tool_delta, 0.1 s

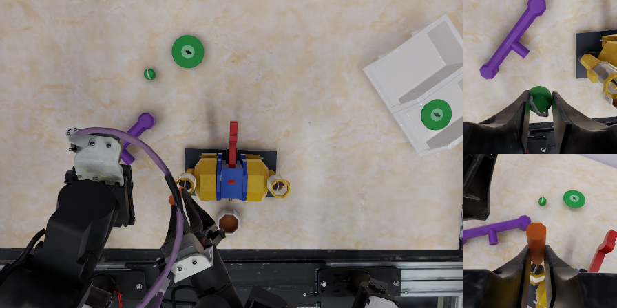R -71 553 -138, -43 22 88, 89 -5 45, 15. L -172 562 -112, 5 88 48, 99 1 -11, 25. Camera 783, 3 99 -11, 100 -3 0

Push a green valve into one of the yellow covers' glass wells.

R520505497500504505485 L500500500500500500475
